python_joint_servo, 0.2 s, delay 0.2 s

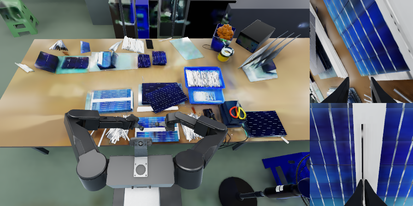R joints -53 40 82 -91 -51 36 72, 372 -174 19, -1 0 -100, 100 3 -1, 2. L joints 70 -33 -112 99 6 -11 -37, 435 67 46, 53 -37 -76, -63 44 -64, 29. Camera -132 -44 1197, 53 -2 -85, -2 -100 1
right.servo_j([-0.929, 0.693, 1.425, -1.597, -0.887, 0.634, 1.263])
right.gripper.move(0.002)
left.servo_j([1.224, -0.568, -1.962, 1.733, 0.111, -0.198, -0.640])
left.gripper.move(0.029)

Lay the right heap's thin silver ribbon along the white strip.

right.servo_j([-0.953, 0.687, 1.457, -1.594, -0.884, 0.621, 1.239])
right.gripper.move(0.000)
left.servo_j([1.224, -0.570, -1.962, 1.733, 0.111, -0.199, -0.640])
left.gripper.move(0.030)
